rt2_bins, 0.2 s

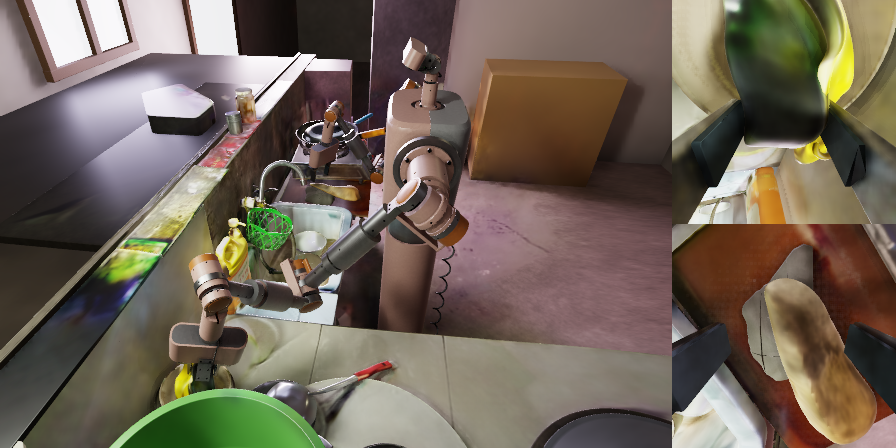R 390 -435 232, 20 -12 -97, -54 -84 0, 77. L 468 602 277, 34 -16 -93, 92 28 29, 49. Camera 92 1125 1059, 12 -82 -56, -99 -14 0

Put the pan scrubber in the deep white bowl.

0 128 128 128 128 128 128 0 127 130 124 128 128 128 27
